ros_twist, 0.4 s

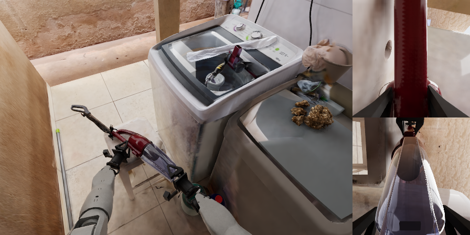R 455 211 -297, 50 84 -21, 7 20 98, 74. L 549 523 -372, 99 4 -15, 15 16 98, 40. Base. Head 20 50. Camera 136 76 531, 60 21 -77, 33 -94 0

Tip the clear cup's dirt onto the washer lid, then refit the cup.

right_twist: {linear: {x: 0.000, y: 0.039, z: -0.012}, angular: {x: -0.03, y: -0.01, z: -0.03}}
right_gripper: {position: 0.033}
left_twist: {linear: {x: 0.000, y: -0.001, z: 0.000}, angular: {x: 0.00, y: 0.00, z: 0.00}}
left_gripper: {position: 0.000}
cmd_vel: {linear: {x: 0.000, y: 0.000}, angular: {z: 0.000}}
head: {pan: 0.00, tilt: 0.00}
